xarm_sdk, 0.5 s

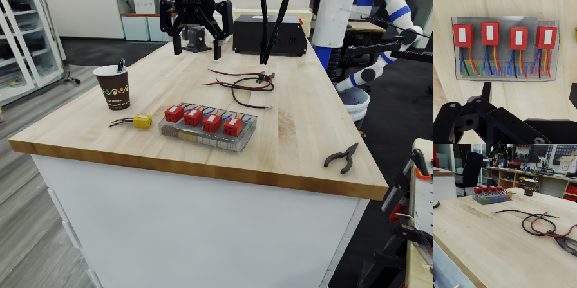R 622 210 175, -1 0 -100, 98 20 -1, 88. Camera 279 625 312, 48 -68 -56, -82 -58 0
arm.set_servo_cartesian([622.0, 210.3, 174.6, -179.6, 0.0, 101.8])
arm.set_gripper_position(850)

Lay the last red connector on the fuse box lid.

arm.set_servo_cartesian([623.7, 210.7, 173.5, -179.6, 0.1, 101.8])
